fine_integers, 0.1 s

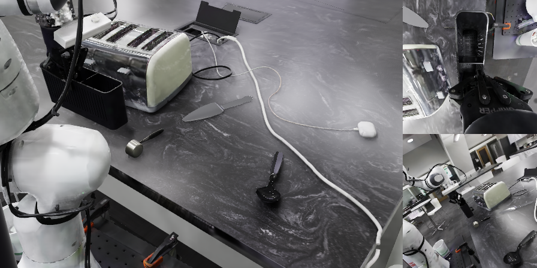R 331 272 168, 1 -4 -100, -100 8 -1, 4. Camera -310 -517 738, 67 43 -60, 53 -85 0
33113,27237,16765,21144,-22998,536,365

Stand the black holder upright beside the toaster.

34049,31675,14146,21559,-22829,29,33
